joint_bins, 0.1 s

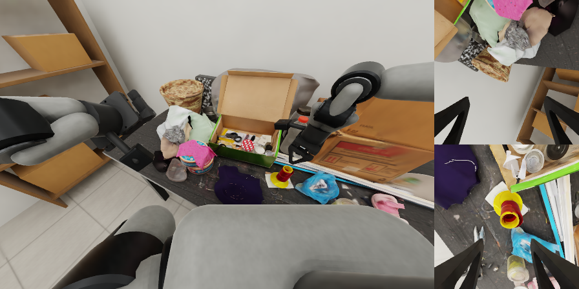R joints -93 72 -86 -125 82 71 -8, 330 -211 173, 1 5 -100, 71 -71 -3, 57. L joints 51 61 126 -146 20 -39 -78, 325 267 324, 79 0 -61, -35 82 -46, 89. Torso joints 519. Base. Camera 63 60 508, 70 1 -71, 0 -100 -1

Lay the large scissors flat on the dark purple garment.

127 138 125 124 122 128 124 164 128 128 128 128 128 128 128 253 128 128 128 128
